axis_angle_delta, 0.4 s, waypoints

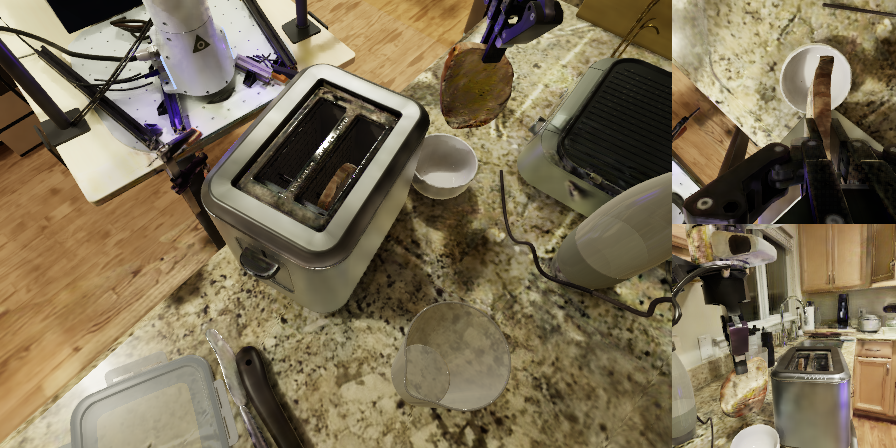R 542 173 246, -3 -3 -100, 84 -54 -1, 13. Camera 727 -213 549, -36 29 -89, 63 77 0

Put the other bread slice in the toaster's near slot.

position: -2.6 -2.8 7.7; rotation: 0.06 0.14 0.99 16.5; gripper: 1.2
